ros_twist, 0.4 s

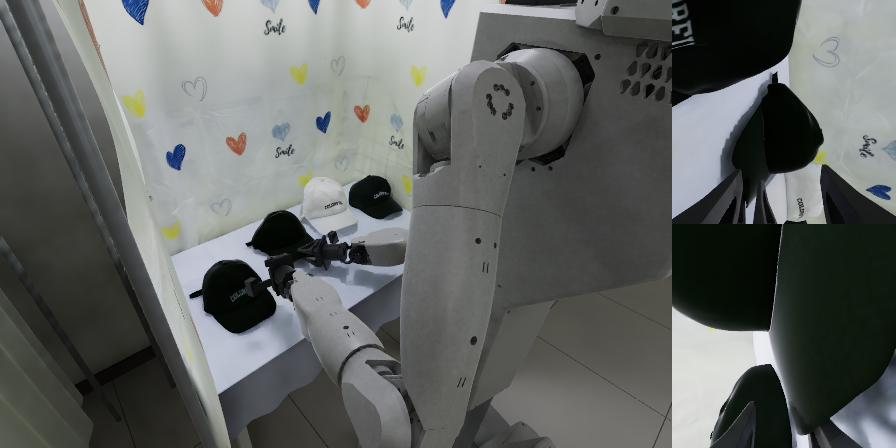R 556 264 46, 67 69 -26, -18 -19 -97, 32. L 434 403 138, 94 7 -34, 34 3 94, 48. Base. Camera -351 599 826, 73 -38 -56, -46 -89 0

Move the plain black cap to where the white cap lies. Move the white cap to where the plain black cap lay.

right_twist: {linear: {x: -0.018, y: -0.002, z: -0.019}, angular: {x: -0.19, y: 0.18, z: 0.00}}
right_gripper: {position: 0.049}
left_twist: {linear: {x: -0.002, y: -0.006, z: -0.004}, angular: {x: 0.01, y: 0.01, z: -0.03}}
left_gripper: {position: 0.049}
cmd_vel: {linear: {x: 0.000, y: 0.000}, angular: {z: 0.000}}
